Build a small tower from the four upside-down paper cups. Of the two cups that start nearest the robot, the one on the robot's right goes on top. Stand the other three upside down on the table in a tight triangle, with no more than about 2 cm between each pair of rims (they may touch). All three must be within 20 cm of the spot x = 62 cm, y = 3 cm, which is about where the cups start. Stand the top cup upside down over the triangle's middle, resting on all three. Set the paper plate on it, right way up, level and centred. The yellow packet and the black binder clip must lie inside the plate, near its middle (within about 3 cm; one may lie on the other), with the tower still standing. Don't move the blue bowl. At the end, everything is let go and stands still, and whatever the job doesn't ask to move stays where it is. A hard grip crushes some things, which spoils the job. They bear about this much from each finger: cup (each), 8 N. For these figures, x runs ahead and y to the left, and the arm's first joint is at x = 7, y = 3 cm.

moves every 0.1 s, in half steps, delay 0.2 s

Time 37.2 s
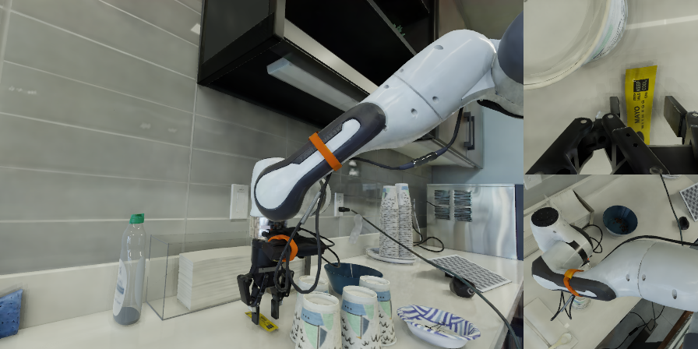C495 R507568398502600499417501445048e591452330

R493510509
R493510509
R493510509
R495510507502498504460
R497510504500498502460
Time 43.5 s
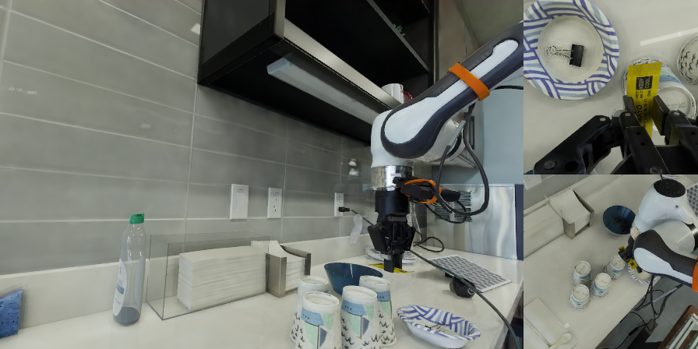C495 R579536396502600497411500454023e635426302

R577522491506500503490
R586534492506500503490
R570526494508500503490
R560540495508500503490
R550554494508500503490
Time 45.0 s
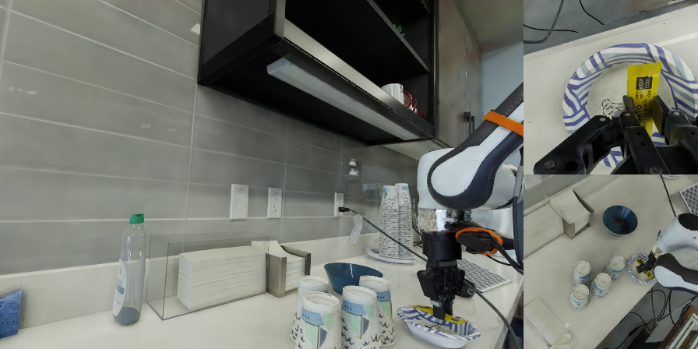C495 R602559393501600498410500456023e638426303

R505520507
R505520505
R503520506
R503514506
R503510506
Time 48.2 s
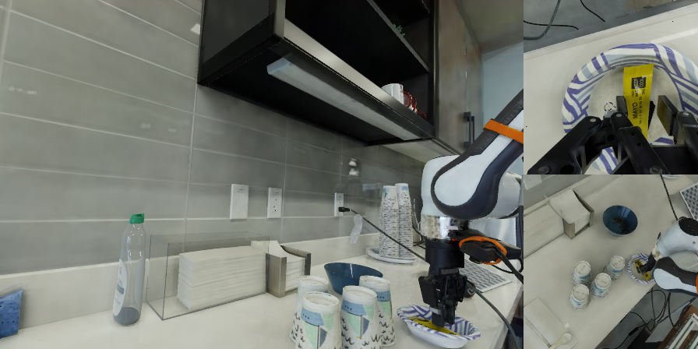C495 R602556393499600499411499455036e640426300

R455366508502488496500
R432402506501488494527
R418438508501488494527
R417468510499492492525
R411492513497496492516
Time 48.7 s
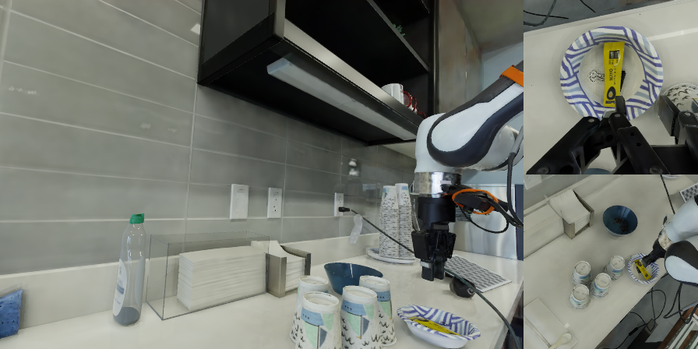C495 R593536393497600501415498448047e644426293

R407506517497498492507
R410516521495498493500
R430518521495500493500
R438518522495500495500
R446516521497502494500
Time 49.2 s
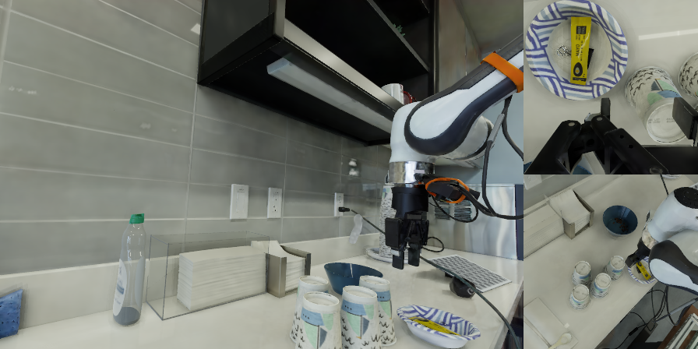C495 R578534393498600501418499443064e640426296

R448514520
R450512518
R454512518498502496500
R460512517
R464512516
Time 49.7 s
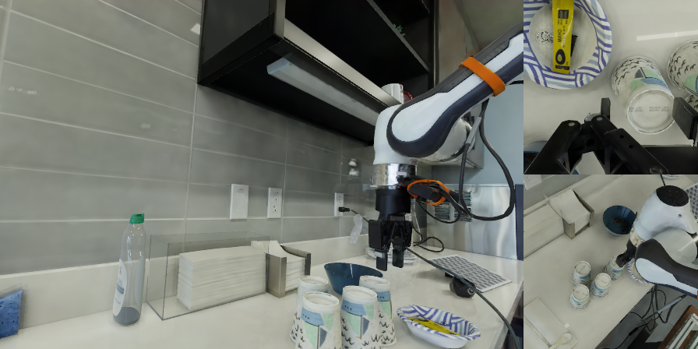C495 R572535393498600501419499442064e636426300

R466512516
R463512515500502496500
R465512514
R471512514
R478512515500504496500
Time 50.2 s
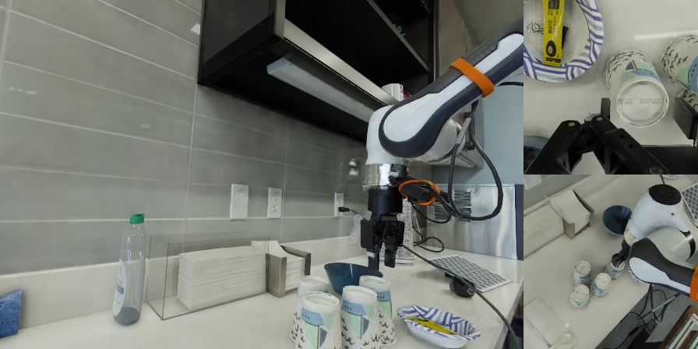C495 R568535394498600501420499441064e634426302

R482512514500504496500
R484512514500504496500
R486512514
R491508511
R497504508
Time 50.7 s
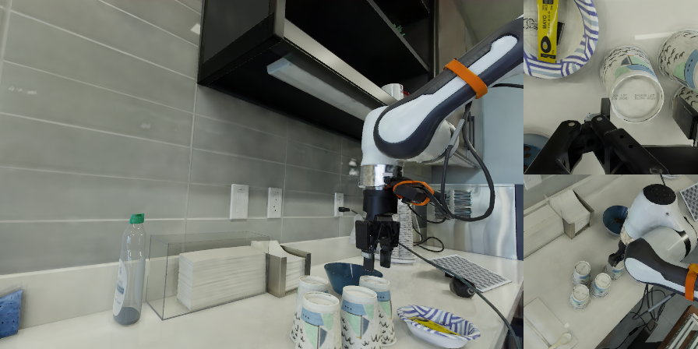C495 R566536395499600500419499442064e632427303

R502500504
R506496501
R508496497
R508496497
R505496495
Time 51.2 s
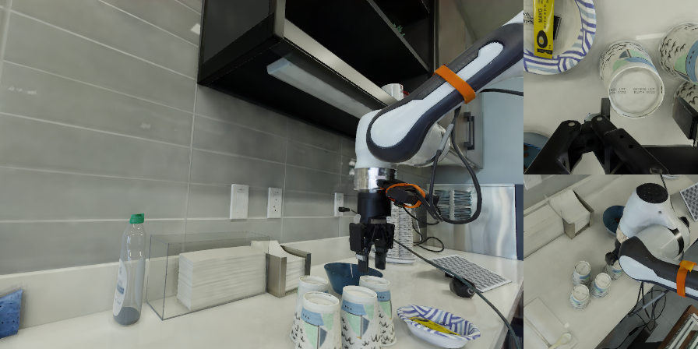C495 R565537396500600500418500442064e630427305

R505496495
R505496495
R505496495
R503496496
R503496496
R504498498
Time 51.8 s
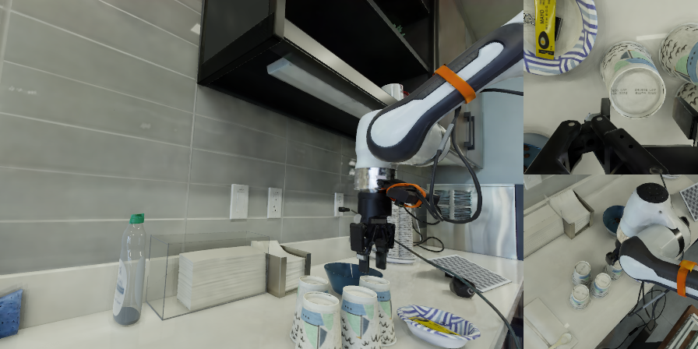C495 R565537396500600500418500442064e631427305

hold
R502502498
R502504498
R502504498
R502504498
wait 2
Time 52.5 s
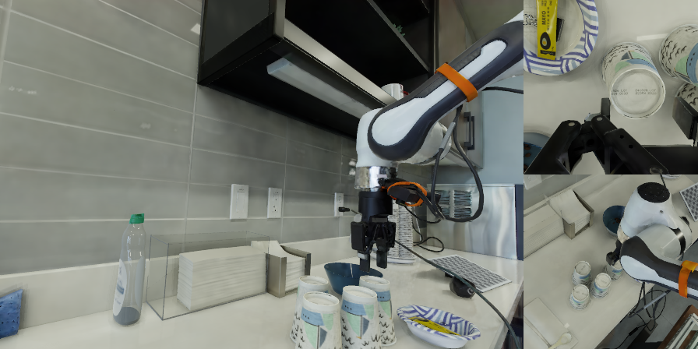C495 R565537396500600500419500442064e631427305

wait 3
R498520502
R498538502
R498560502
R497576504
R495576509
R493568511
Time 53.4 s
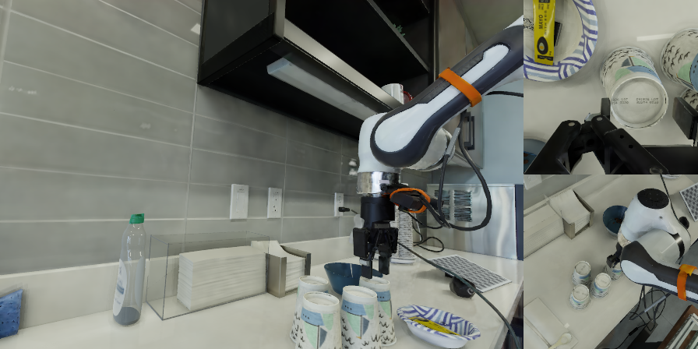C495 R566542394500600500419500442064e630427305

R492562513
R492560513
R491544511
R491532511
R493502509
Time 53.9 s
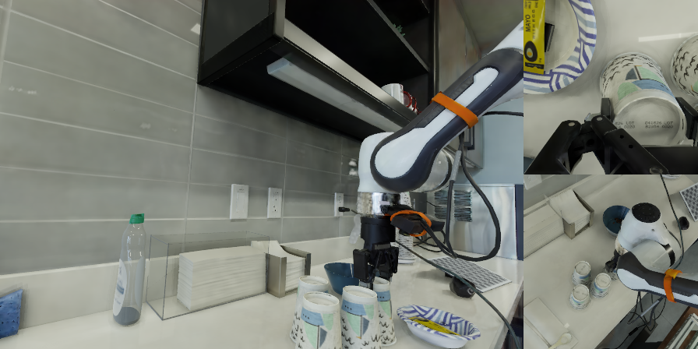C495 R566551394500600501419501442064e628428308

R493478509
R493436509
R493394509
R495360507
R497344504
R498386502
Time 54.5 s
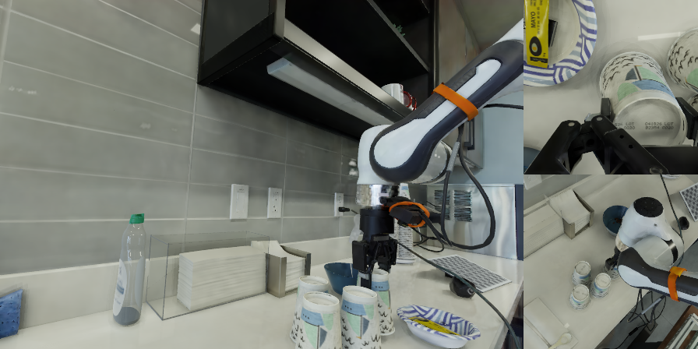C495 R566541395500600501419500442064e630427306

R498434502
R498478504
R497500506
R495506509
R493504509
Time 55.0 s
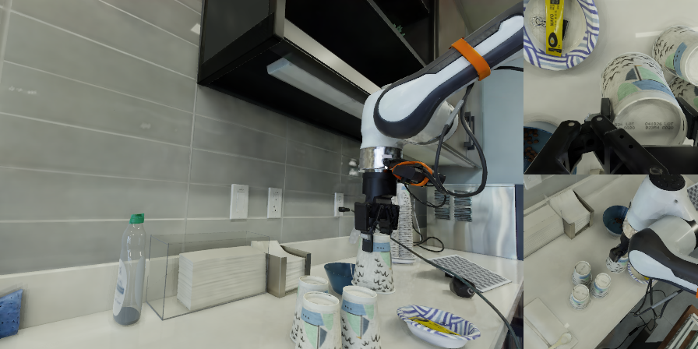C495 R566526394499600501419500442064e635426300

R493502509
R495500507
R498498502
R500498500
hold
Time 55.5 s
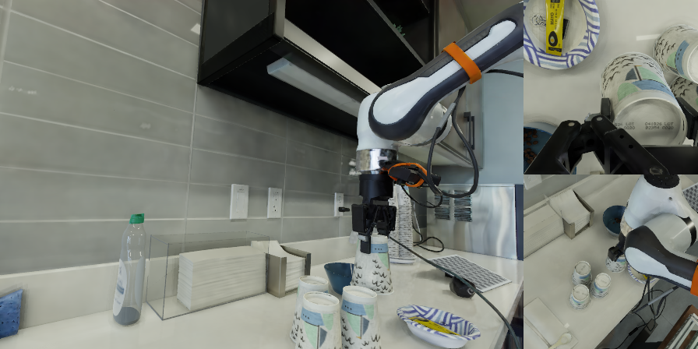C495 R565527396500600500419500442064e633426302

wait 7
R497472494
R493444491
R471434475
R449436462
R438450453
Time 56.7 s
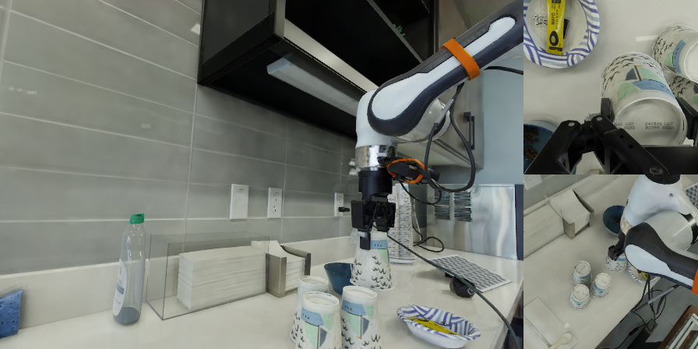C495 R563521394501600500419501442064e633426301

R427472446
R423488443
R421500443
R423504447
R428506452
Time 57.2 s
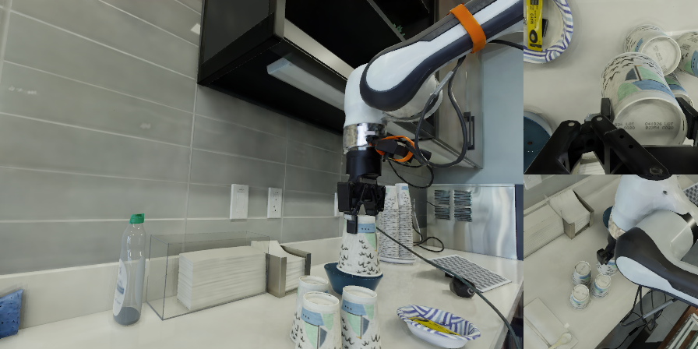C495 R552516386501600502419502441064e633426299

R435506462
R442508471
R453506479
R460512485
R466516488494502503500
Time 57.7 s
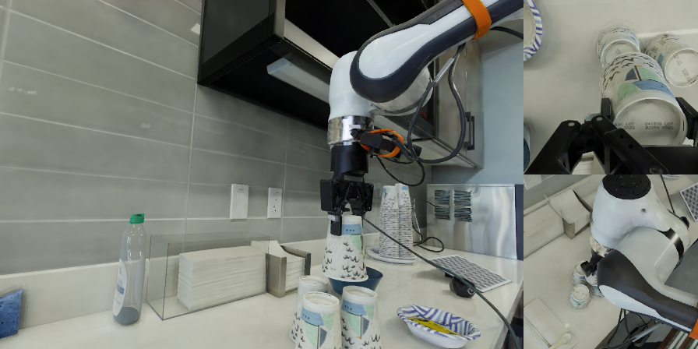C495 R543516378501600502419502441064e631426298

R469520490494502503500
R469520492
R469518494
R471520495
R473522497
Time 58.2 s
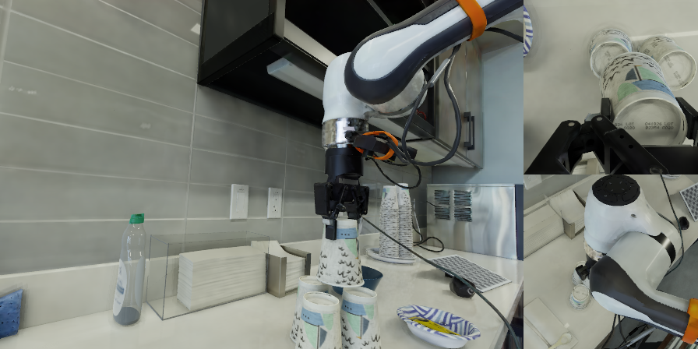C495 R541519376502600501419502441064e630427299

R474520499
R476518499
R478514499
R478510499
R480510498
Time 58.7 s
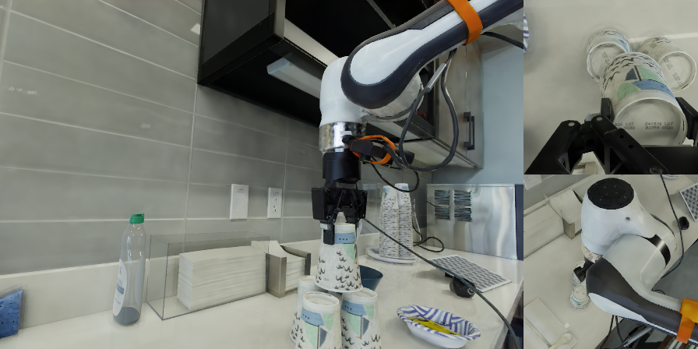C495 R540520376503600500419502441064e629427300

R480508498
R484508498
R490508499500502502511
R496504502500500500511
R500502502500500500509
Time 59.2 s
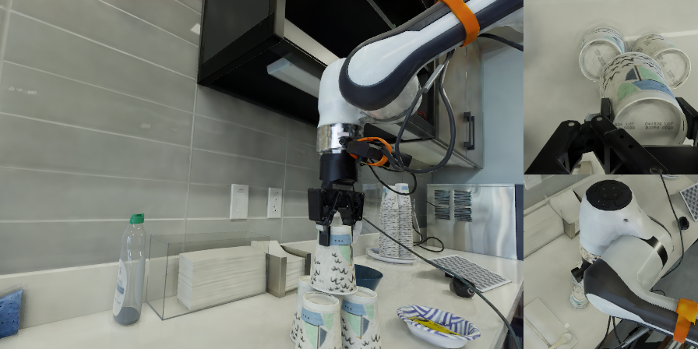C495 R537521375500600500419500442065e628427301

hold
R502498502
hold
hold
hold
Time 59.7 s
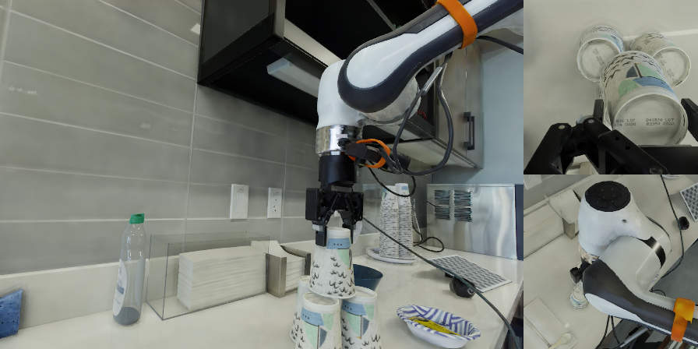C495 R537522375500600500418500442075e628427301

R500462500502500498500
R502426502503500496500
R510386501507500489500
R520358502510500485500
R551386508512500482500
R576426513514500480500
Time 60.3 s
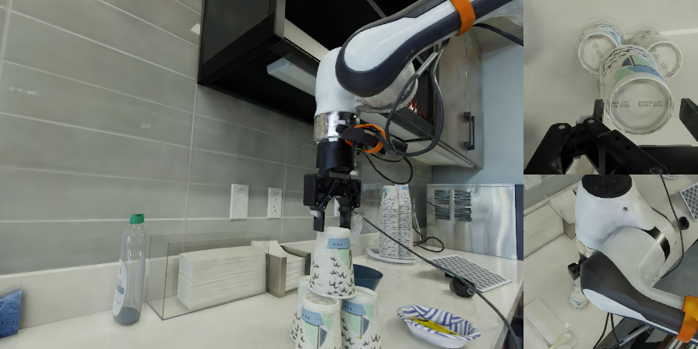C495 R537508376503600502419504442075e629427300

R584468514512500482500
R590510515510502483500
R592540515508502483500
R598560514508500483500
R578550509509498489500
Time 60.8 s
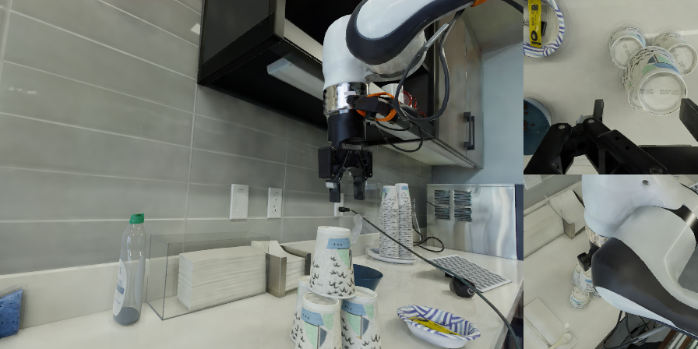C495 R548504379511599507419514443075e633426297

R574550509511498491460
R578552509511496491460
R586558512513496488460
R571544507511498491468
R573546507511498491478
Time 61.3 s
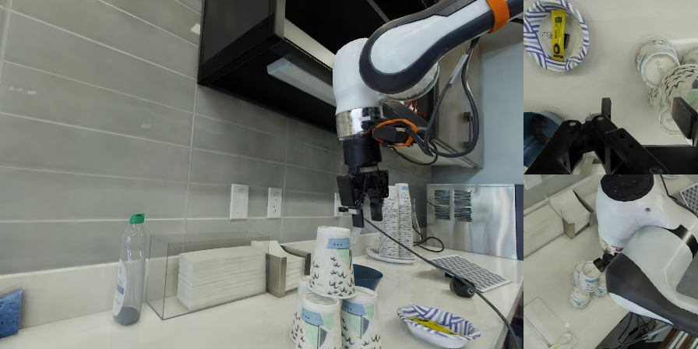C495 R558513382517598510420520443053e635426296

R576548509511498491487
R586556512513498490500
R569544508511498493500
R569548508511498491500
R567554506511498491500
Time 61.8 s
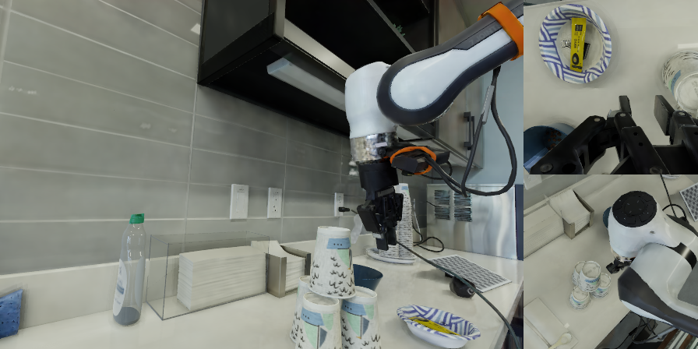C495 R570524384523596514422527443030e637426294

R572564509513500488500
R559550507511500493500
R553556506511500493500
R547564506511498491500
R547574506511498489500
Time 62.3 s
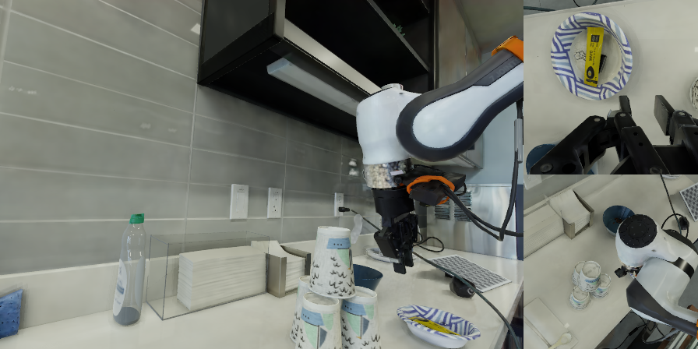C495 R578535386527594518424533445030e637426294

R539564505509498491500
R529560507509500491500
R521552508509500493500
R515548506507500493500
R513542505507498493500
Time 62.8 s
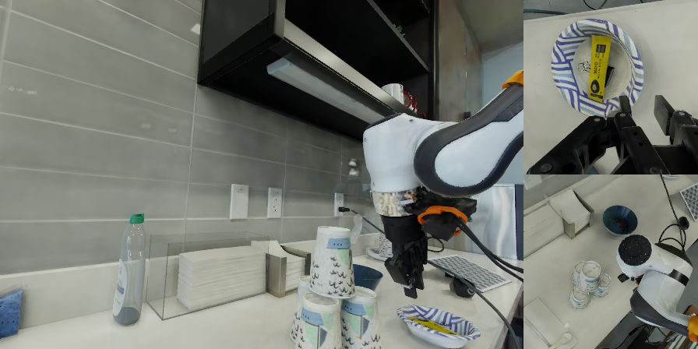C495 R583545386531592522425538446030e635426296

R511536505505498493500
R511530505505498493500
R511526505505498495500
R511522505505498495500
R512522503505498495500
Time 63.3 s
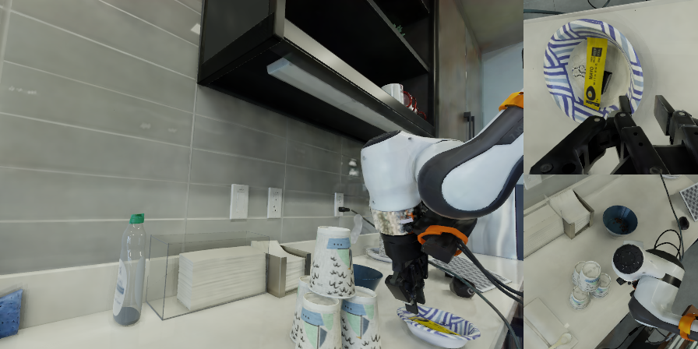C495 R583551386534591523426541446030e632426300

R512522503505498495500
R510516503505498495500
R510512503
R508506503
R508502503
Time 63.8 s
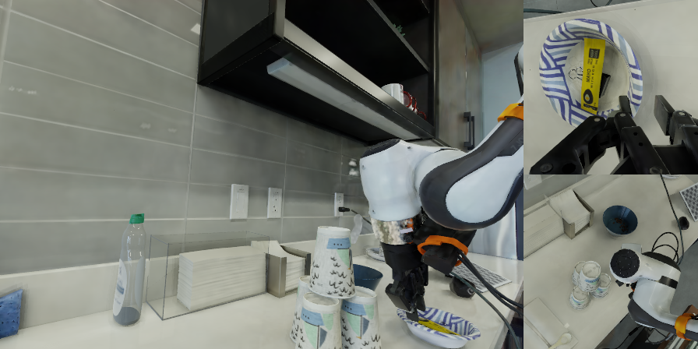C495 R584555387535591524427542447030e631427301

R508502503
R508502503
R508502501
R506502499
R504500500
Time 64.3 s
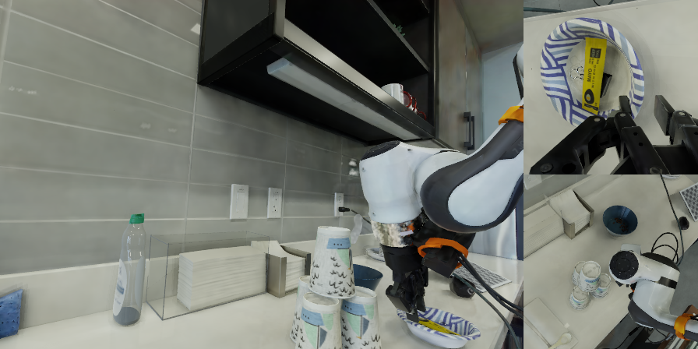C495 R584555387536590526428544447030e630427301

hold
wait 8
R508514503
R515532506
R521546510
R522556513
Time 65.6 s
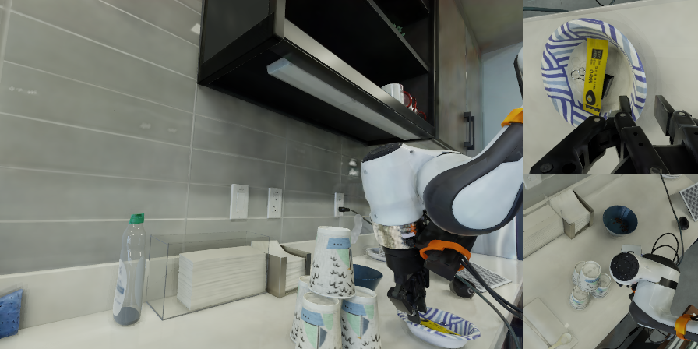C495 R585556387536590527428544447030e630427302

R518552514
R512546515
R505532511
R501522510
R501514508
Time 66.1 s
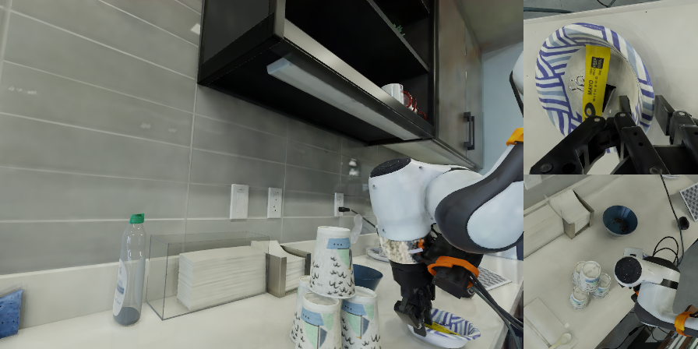C495 R589563388535590527428544447030e628427305

R501512508
R501510508
R501510508
R499510508498502500470
R497508506498502500470
R495504507500500500472
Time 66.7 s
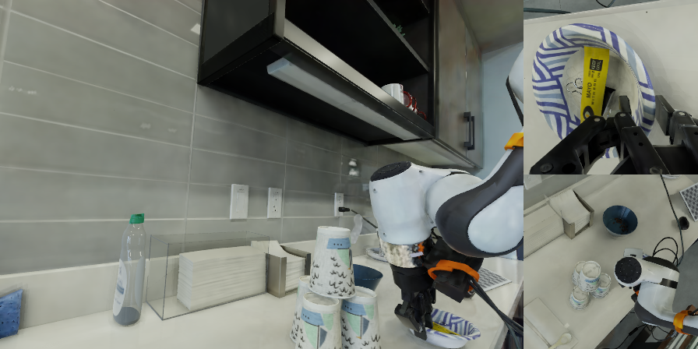C495 R589564389535590526428544447028e628428306

R495500505500500500482
R494500503500500500488
R496500500500500500488
R496484498500500500488
R498468498
